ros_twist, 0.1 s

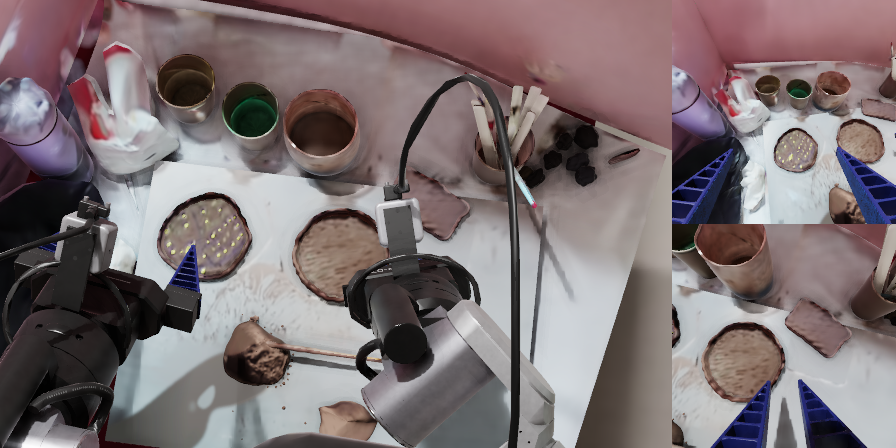R 378 -29 64, 53 18 -83, 32 -95 0, 29. L 337 222 195, 80 -11 -58, -12 -99 2, 103. Camera 127 0 1230, 24 4 -97, 15 -99 0

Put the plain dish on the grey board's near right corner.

right_twist: {linear: {x: 0.013, y: 0.012, z: -0.028}, angular: {x: 0.00, y: 0.00, z: 0.00}}
right_gripper: {position: 0.028}
left_twist: {linear: {x: 0.000, y: 0.000, z: 0.000}, angular: {x: 0.00, y: 0.00, z: 0.00}}
left_gripper: {position: 0.103}
